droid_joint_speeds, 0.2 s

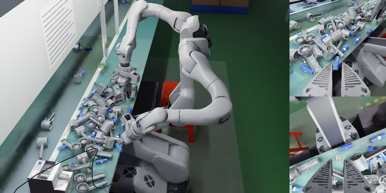R joints 19 -30 -117 -124 8 -22 65, 106 -18 76, 0 0 -100, 39 92 0, 39. L joints 150 47 -57 -127 -27 32 -57, 58 385 76, 44 -43 -79, -71 -71 -1, 29. Base. Camera -225 1626 1234, 11 -82 -56, -99 -13 0

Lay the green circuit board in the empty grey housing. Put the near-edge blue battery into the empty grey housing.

[-0.03, 0.02, -0.03, 0.03, -0.01, 0.00, -0.03, 0.67, -0.04, 0.12, 0.09, 0.11, 0.00, -0.01, 0.00, 0.75, 0.000, 0.000, 0.00]
